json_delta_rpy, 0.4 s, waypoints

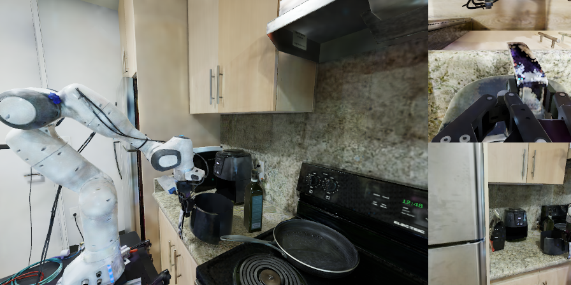R 313 -86 133, 4 2 -100, 12 99 3, 31. Camera -43 -743 558, 61 78 -14, 79 -62 0

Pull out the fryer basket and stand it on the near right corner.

{"arm": {"position": {"x": 8.4, "y": -29.1, "z": -1.2}, "rotation": {"roll": -1.7, "pitch": -1.6, "yaw": -2.4}, "grip": 0.00}}
